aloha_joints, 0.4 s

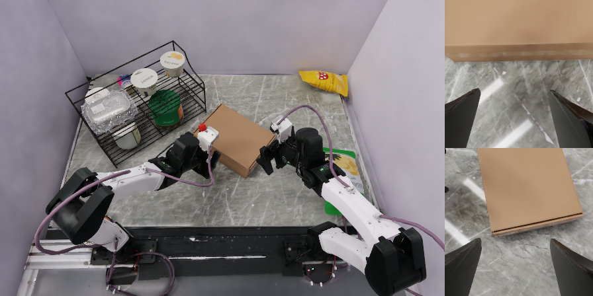R joints 19 58 36 -9 -18 -10, 282 -157 161, 67 56 -49, 64 -77 1, 86. L joints -42 86 41 9 -3 -1, 300 50 90, 64 -51 -57, -62 -78 -1, 85. Camera -181 21 963, 51 -3 -86, -2 -100 2
[-0.730, 1.497, 0.719, 0.153, -0.049, -0.024, 0.99, 0.333, 1.015, 0.630, -0.156, -0.310, -0.171, 0.99]

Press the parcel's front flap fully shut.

[-0.688, 1.813, 0.791, 0.372, -0.007, -0.005, 1.00, 0.304, 1.413, 0.597, 0.307, -0.453, -0.257, 1.00]
